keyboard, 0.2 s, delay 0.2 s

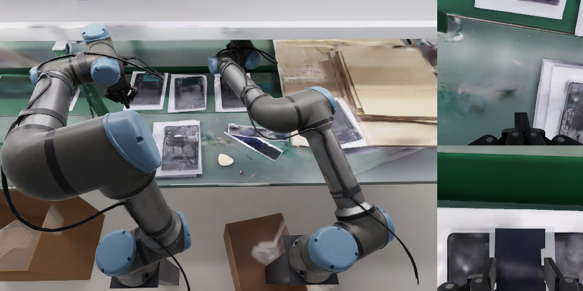R 81 920 1015, -1 99 17, 100 0 6, 51. L -370 734 656, 0 100 0, 98 0 18, 1. Camera 941, -1 85 53, 100 1 0

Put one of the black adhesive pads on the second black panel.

R> z30 L> x1
